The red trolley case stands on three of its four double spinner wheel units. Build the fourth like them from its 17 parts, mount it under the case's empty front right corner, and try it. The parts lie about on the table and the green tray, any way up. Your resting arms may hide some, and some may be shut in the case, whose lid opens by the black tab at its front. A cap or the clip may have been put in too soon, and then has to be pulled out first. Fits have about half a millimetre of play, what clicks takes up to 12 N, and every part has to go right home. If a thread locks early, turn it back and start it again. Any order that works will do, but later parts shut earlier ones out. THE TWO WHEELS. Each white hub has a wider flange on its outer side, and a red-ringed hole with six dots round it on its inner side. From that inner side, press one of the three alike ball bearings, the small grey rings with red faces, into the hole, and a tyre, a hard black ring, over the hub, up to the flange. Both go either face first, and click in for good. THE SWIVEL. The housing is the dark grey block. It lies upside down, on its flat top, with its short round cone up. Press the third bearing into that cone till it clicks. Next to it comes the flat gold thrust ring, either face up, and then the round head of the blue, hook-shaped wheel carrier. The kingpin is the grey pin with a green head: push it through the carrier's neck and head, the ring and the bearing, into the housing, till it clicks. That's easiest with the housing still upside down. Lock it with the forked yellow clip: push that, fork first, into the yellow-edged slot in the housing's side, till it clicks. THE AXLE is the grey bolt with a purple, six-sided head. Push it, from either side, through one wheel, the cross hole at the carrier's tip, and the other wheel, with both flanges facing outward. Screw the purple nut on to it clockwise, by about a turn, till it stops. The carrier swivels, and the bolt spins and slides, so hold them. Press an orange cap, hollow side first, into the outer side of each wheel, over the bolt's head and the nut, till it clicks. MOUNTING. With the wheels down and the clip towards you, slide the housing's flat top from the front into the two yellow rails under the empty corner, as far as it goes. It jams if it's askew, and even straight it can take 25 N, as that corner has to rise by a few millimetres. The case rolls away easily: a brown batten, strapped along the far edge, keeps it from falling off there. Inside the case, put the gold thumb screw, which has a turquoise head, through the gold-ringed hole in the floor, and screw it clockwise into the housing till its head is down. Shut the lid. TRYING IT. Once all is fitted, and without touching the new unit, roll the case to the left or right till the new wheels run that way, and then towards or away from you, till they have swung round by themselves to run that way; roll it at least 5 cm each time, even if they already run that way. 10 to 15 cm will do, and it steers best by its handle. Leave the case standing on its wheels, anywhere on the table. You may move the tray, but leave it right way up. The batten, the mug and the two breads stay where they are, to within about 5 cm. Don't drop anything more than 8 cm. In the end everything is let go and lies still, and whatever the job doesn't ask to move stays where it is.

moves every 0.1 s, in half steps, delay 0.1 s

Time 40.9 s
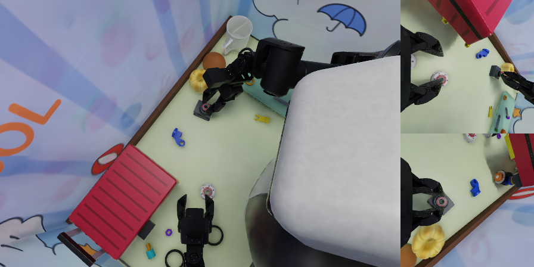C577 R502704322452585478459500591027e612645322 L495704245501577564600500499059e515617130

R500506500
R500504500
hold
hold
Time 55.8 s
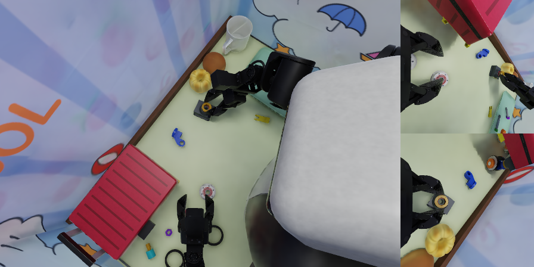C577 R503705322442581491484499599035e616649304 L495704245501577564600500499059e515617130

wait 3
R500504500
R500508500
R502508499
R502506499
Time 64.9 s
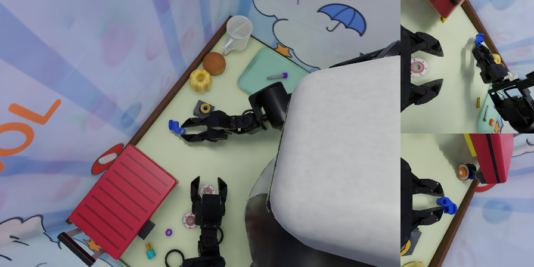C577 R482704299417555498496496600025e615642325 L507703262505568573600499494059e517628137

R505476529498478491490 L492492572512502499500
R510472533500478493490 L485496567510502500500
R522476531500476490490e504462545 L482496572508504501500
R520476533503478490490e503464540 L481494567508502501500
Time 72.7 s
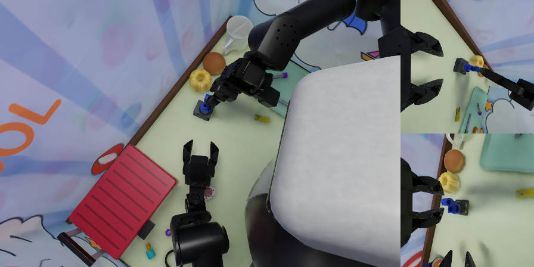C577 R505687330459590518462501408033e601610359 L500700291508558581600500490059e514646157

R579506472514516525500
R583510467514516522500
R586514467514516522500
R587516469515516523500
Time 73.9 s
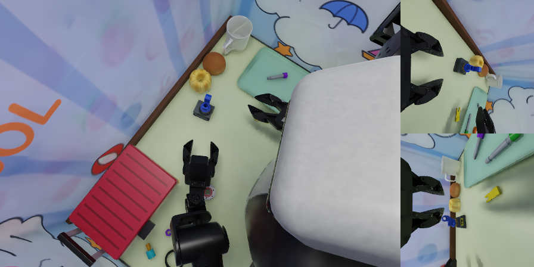C577 R544689322437554556435503424033e627611345 L500700291508558581600500490059e514646157

R561500501
R580506502498500497500
R556506500
R555504506494496492500
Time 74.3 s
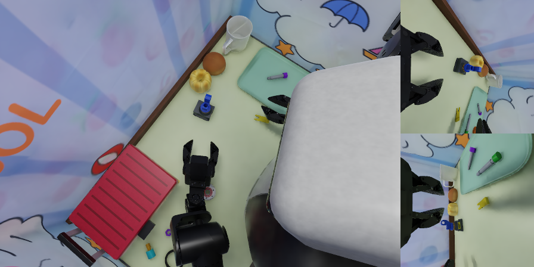C577 R556689322437555555435501424033e630606346 L500700291508558581600500490059e514646157

R563498510489492489500
R580500512488492484500
R552500505493496490500
R552502508491494489500
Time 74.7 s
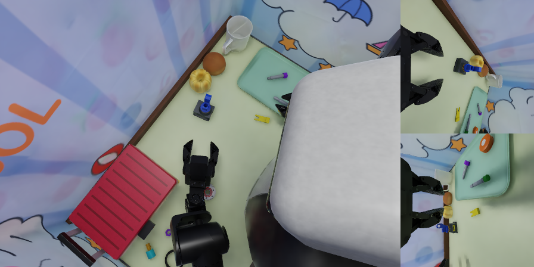C577 R568689324439563548438500421033e630594349 L500700291508558581600500490059e514646157

R561500511486490485500
R577500519484488479500
R564522511487490483500
R554546509492492486500
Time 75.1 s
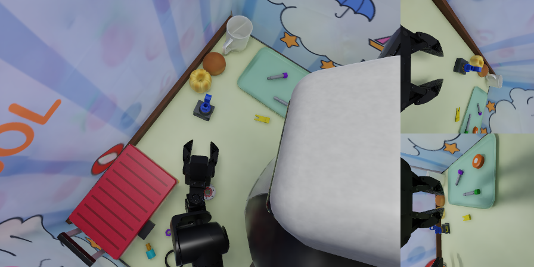C577 R578689326442572537444498417033e629584352 L500700291508558581600500490059e514646157

R545554506494492489500
R528532507497496492500
R512530503
R506534501500498497500
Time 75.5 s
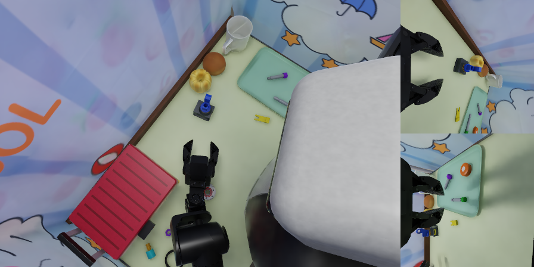C577 R586698327446578532447498415033e629584352 L500700291508558581600500490059e514646157

R506536501
R501528504
R501524502
R500520503502500499500
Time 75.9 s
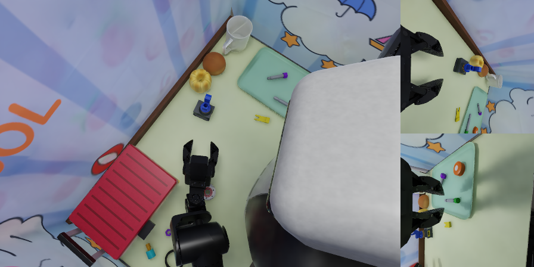C577 R587704326446578532448499415033e630588351 L500700291508558581600500490059e514646157

R501516502
R500512503
R500512503
R500512503500498500500
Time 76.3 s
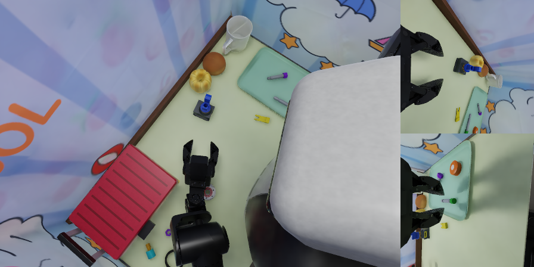C577 R588707326447579532448500415033e631590350 L500700291508558581600500490059e514646157

R498512501
R500508503
R497504502
R498502504
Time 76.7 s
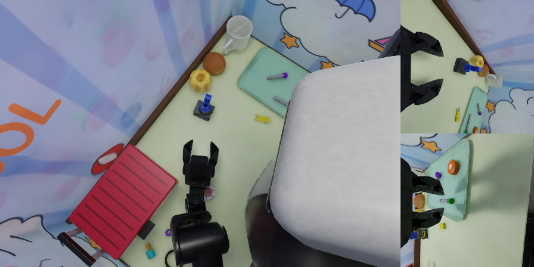C577 R588709326447579531449500414033e631592350 L500700291508558581600500490059e514646157

hold
hold
hold
R498512501500502500500
R498522501
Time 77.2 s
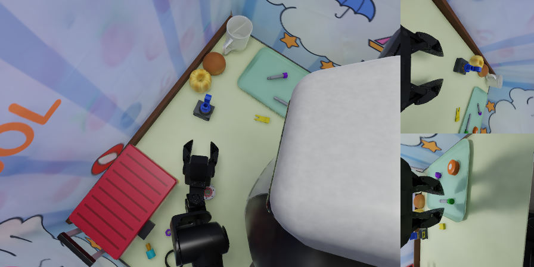C577 R588710327447579532448500414033e631592349 L500700291508558581600500490059e514646157

R498524501500502500500
R500518503
R498510501
R498510501
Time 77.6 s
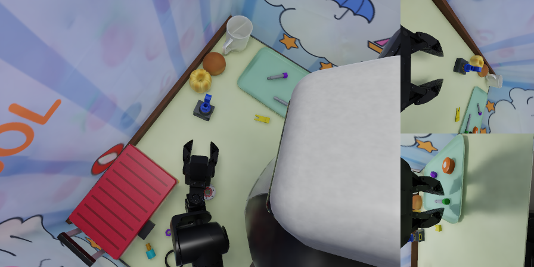C577 R588713327447579532447500415033e631596348 L500700291508558581600500490059e514646157

R500512500
R500512500
R500512500
R500512500
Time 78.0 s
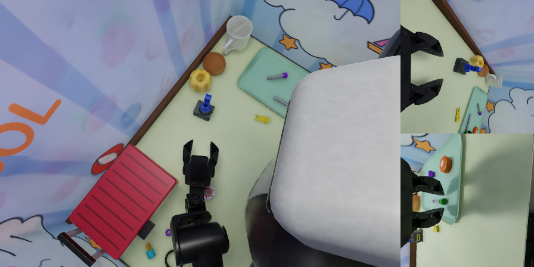C577 R588716327447579532447500415033e631597348 L500700291508558581600500490059e514646157

R500506500
R500502503500502500473
R500500503500502500473
R498500501500500500480
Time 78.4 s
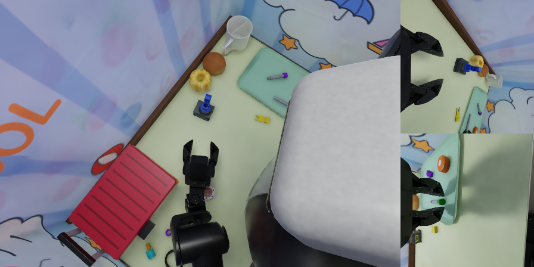C577 R588716327448579532447500415017e631598348 L500700291508558581600500490059e514646157

R499500498500500500489
R499500498500500500489
R500500500500500500489
hold
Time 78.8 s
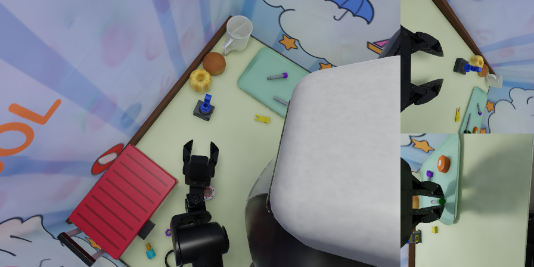C577 R588717327448579533447500415018e631596348 L500700291508558581600500490059e514646157

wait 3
R480468497488510507490
R460434498477518515490
R452442499475522519490
R454468500473522518490
R450482498473522518490
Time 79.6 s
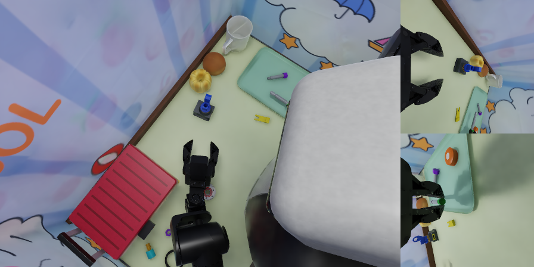C577 R578707326442577526437478426018e630592350 L500700291508558581600500490059e514646157

R445484504475522519490
R444486503476524521490
R445486504476524521490
R443486501473522521490
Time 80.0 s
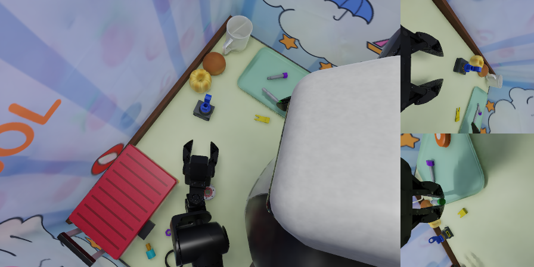C577 R569705327436574523431459440018e630592350 L500700291508558581600500490059e514646157

R442484504474522522490
R442484504474522522490
R444486503473522521490
R440484503476522521490
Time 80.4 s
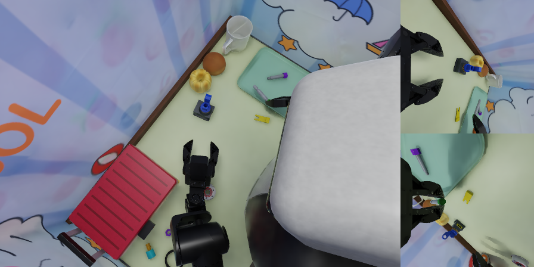C577 R557702327428567519431436465018e630593350 L500700291508558581600500490059e514646157

R440482503476522521490
R441484502474522522490
R441482505474522522490
R440484503474522522490
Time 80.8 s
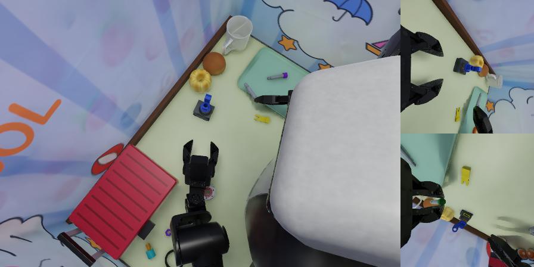C577 R546699328422559520438422489018e629596351 L500700291508558581600500490059e514646157

R440482503474522522490
R440482503474522522490
R441482505476522521490
R441484505476522521490
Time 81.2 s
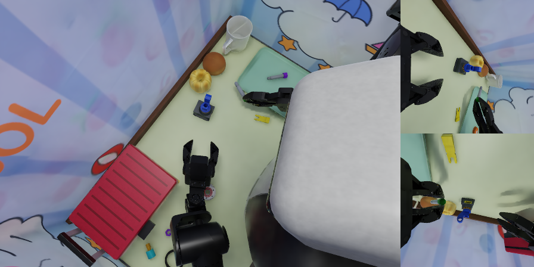C577 R535696328417551523451414514018e627600350 L500700291508558581600500490059e514646157

R442484504473522521490
R441484505474522522490
R442484507476522521490
R444486505476522521490
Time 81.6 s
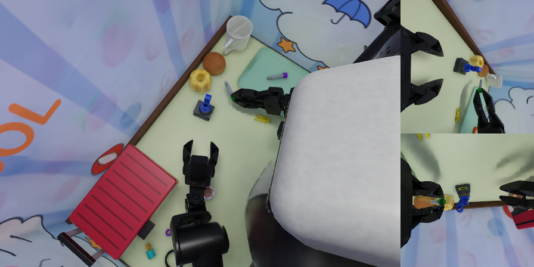C577 R525694329414544526465413535018e626605350 L500700291508558581600500490059e514646157

R442484507476522521490
R446484506475522519490e500540480
R451482505472524519490e500540477
R464484502470524513490
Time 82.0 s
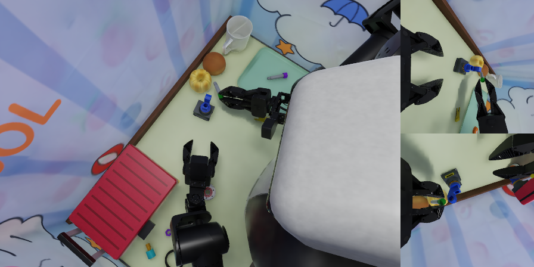C577 R512690329413537533488419558018e624614347 L500700291508558581600500490059e514646157

R469482499470522510490
R472476493467522510490
R478476491466522508490
R482472493466520506490
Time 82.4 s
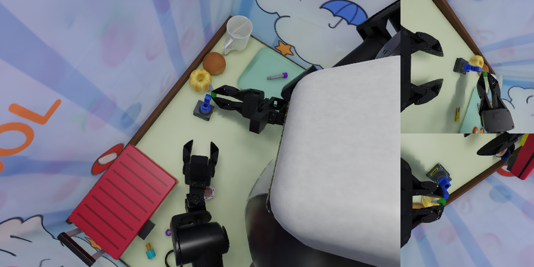C577 R507687329417540538503435576018e624618344 L500700291508558581600500490059e514646157

R486472491466518506490
R490470490467518503490
R494472489466520501490
R493468490466520501490e507504492
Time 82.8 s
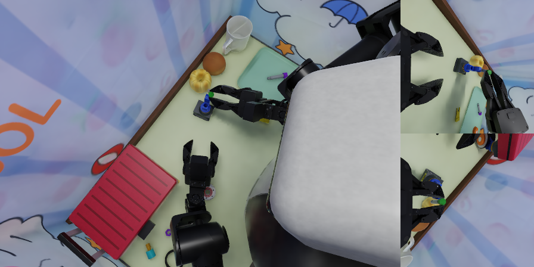C577 R506682327421548539514453587018e624618344 L500700291508558581600500490059e514646157

R494470489466518501490
R494470489466518501490
R494470489464518502490
R493472490464518502490
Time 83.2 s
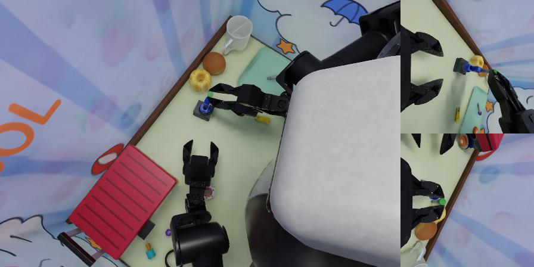C577 R504676324426558535528480594018e624619343 L500700291508558581600500490059e514646157

R494476492466518501490
R492490496478514501490
R492502499491508502490
R494512499494506502490
